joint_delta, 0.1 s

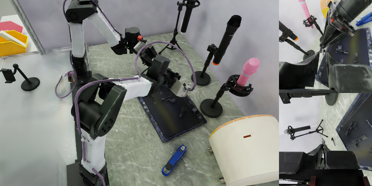R joints 37 107 70 9 9 93, 429 33 161, 78 41 -47, -41 -24 -88, 9. L joints -16 102 41 61 46 26, 403 79 165, 48 -87 1, -79 -44 -44, 22. Camera 118 -482 741, 19 59 -79, 96 -29 1

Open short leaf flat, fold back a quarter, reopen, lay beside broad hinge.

R500500500500500500491 L500500500500500500497
